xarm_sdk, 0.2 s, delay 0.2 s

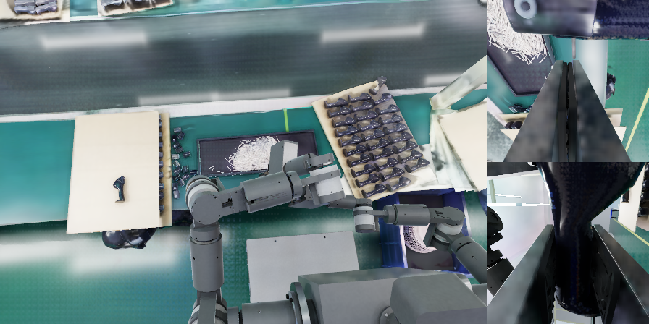R 323 186 191, 14 97 19, 2 19 -98, 17. L 377 209 205, 11 34 -93, -98 17 -6, 0. Camera 168 293 1139, 27 -2 -96, -8 -100 0
right.set_servo_cartesian([323.0, 185.5, 191.3, -79.3, 0.5, -8.0])
right.set_gripper_position(165)
left.set_servo_cartesian([376.8, 209.3, 204.7, -176.5, 20.6, -98.6])
left.set_gripper_position(0)

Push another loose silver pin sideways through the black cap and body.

right.set_servo_cartesian([321.2, 186.2, 194.8, -78.9, 1.0, -7.8])
right.set_gripper_position(0)
left.set_servo_cartesian([376.3, 204.7, 204.7, -176.6, 21.0, -98.6])
